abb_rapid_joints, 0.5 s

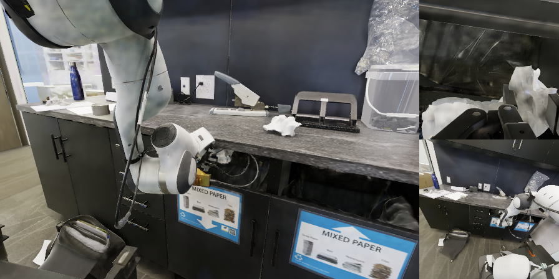R joints 4 76 -10 -92 4 222 4, 752 -65 -129, 80 -12 -59, 9 99 -8, 27. Camera 34 -242 223, 92 21 -32, 23 -97 1
MoveAbsJ [4.1,76.1,-9.9,-92.0,4.4,222.1,4.0], vmax, fine, tool0;
g_MoveTo 27.0;

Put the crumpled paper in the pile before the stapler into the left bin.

MoveAbsJ [0.1,87.5,-9.0,-73.0,0.6,221.0,5.7], vmax, fine, tool0;
g_MoveTo 0.2;
